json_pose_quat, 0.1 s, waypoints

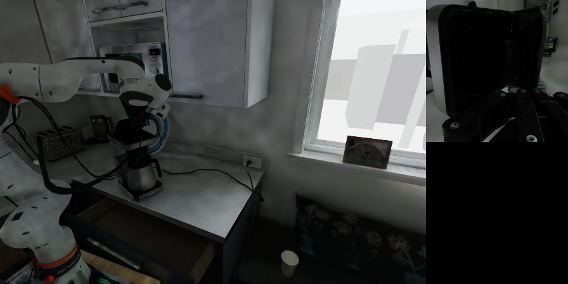R 481 -5 621, 33 75 -57, 21 53 82, 0. Camera -299 -721 885, 86 35 -37, 37 -93 -2
{"arm": {"position": [0.481, -0.005, 0.621], "rotation": [0.102, 0.174, 0.868, 0.454], "gripper": 0.000}}

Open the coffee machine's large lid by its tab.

{"arm": {"position": [0.510, 0.066, 0.680], "rotation": [0.097, 0.183, 0.868, 0.452]}}
